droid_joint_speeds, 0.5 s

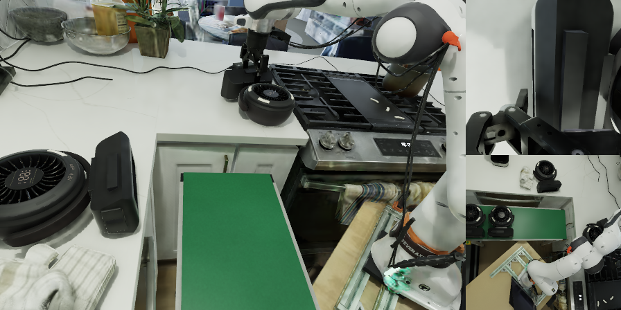R joints -3 35 -13 -72 9 107 -87, 708 -145 109, -2 0 -100, -94 34 1, 89. Camera 180 637 486, 44 -64 -63, -74 -66 15

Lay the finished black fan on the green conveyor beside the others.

[0.00, 0.00, 0.01, 0.00, 0.00, 0.00, 0.00, 0.00]
